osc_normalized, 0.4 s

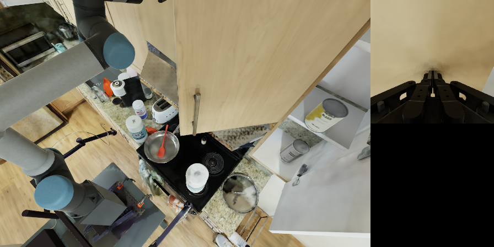R 694 4 1193, 92 -20 -34, -21 -98 -1, 1. Camera 228 -460 1444, 40 34 -85, 64 -76 0

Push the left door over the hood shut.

[0.035, -0.012, 0.002, -0.003, 0.000, 0.002, 1.00]
